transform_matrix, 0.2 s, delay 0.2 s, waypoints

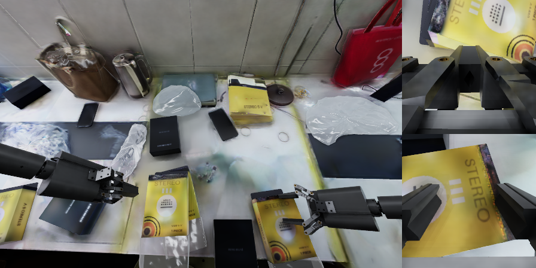R 333 -354 69, 2 67 -74, 100 -2 0, 59. L 357 121 155, -5 -50 -86, -91 -33 25, 0. Camera 288 -99 635, 49 4 -87, 4 -100 -3
right matrix: 0.017 1.000 0.016 0.333 0.739 -0.023 0.673 -0.354 0.673 0.001 -0.739 0.069; gripper: 0.059
left matrix: 0.410 -0.911 -0.049 0.357 -0.798 -0.332 -0.504 0.121 0.443 0.245 -0.862 0.155; gripper: 0.000

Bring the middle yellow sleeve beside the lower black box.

right matrix: 0.014 1.000 0.017 0.333 0.738 -0.022 0.674 -0.354 0.674 0.003 -0.739 0.089; gripper: 0.045
left matrix: 0.410 -0.911 -0.049 0.356 -0.798 -0.332 -0.503 0.121 0.442 0.245 -0.863 0.155
